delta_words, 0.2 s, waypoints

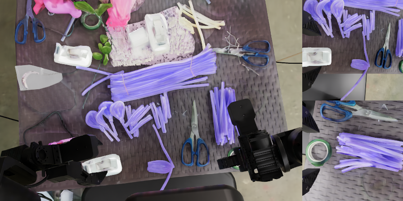R 233 1018 37, 1 100 0, 96 0 27, 75. L -129 973 33, 42 91 8, 20 -1 -98, 64. Camera 1055, 0 98 18, 100 0 0

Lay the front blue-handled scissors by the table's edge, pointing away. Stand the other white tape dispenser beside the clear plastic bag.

R left 11 up 11 away 3 cw 2 open 19 L left 12 up 4 away 36 tipaway 1 cw 2 open 14
